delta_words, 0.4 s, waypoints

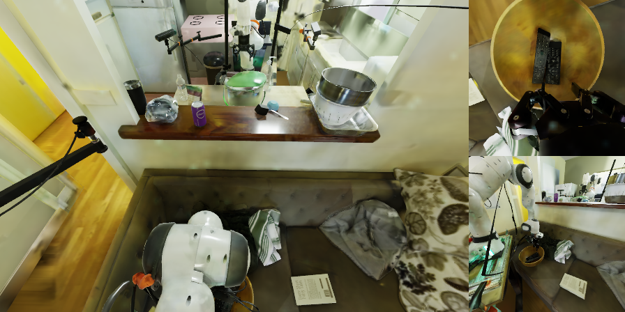R -54 1094 143, -2 100 -10, -96 1 28, 65. Camera 967, 0 75 66, 100 0 0

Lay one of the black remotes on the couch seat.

R left 1 down 114 near 5 cw 1 close 1
